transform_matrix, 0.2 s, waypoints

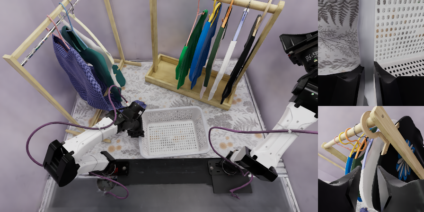R 285 -377 564, 100 1 8, 6 -76 -65, 29. L 152 137 91, 26 -24 -93, 8 -96 27, 14. Camera -191 30 943, 52 2 -86, 0 -100 -2
right matrix: -0.056 0.056 0.997 0.285 -0.650 -0.760 0.006 -0.377 0.758 -0.647 0.078 0.564; gripper: 0.029
left matrix: 0.961 0.077 0.265 0.152 0.143 -0.960 -0.241 0.137 0.236 0.270 -0.934 0.091; gripper: 0.014

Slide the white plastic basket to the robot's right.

right matrix: -0.056 0.054 0.997 0.285 -0.649 -0.761 0.005 -0.377 0.759 -0.647 0.078 0.564; gripper: 0.030
left matrix: 0.960 0.087 0.267 0.151 0.154 -0.959 -0.239 0.130 0.235 0.271 -0.933 0.095; gripper: 0.000
